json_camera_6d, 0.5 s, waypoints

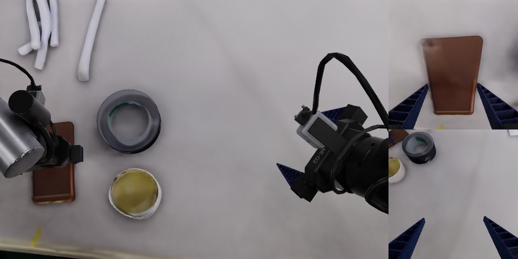R 178 20 862, -50 -23 83, 58 -80 13, 103. L -281 63 993, -1 17 99, 100 -6 2, 87. Camera 1003, 0 -17 -99
{"right": {"position": [0.178, 0.020, 0.862], "rotation": [-0.637, -0.554, -0.535, 0.584, -0.801, 0.134], "gripper": 0.103}, "left": {"position": [-0.281, 0.063, 0.993], "rotation": [-0.061, -0.983, 0.170, 0.998, -0.060, 0.016], "gripper": 0.087}}

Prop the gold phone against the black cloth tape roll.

{"right": {"position": [0.177, 0.020, 0.862], "rotation": [-0.637, -0.554, -0.536, 0.584, -0.801, 0.134], "gripper": 0.103}, "left": {"position": [-0.262, 0.043, 0.922], "rotation": [-0.151, -0.982, 0.114, 0.986, -0.157, -0.050], "gripper": 0.070}}
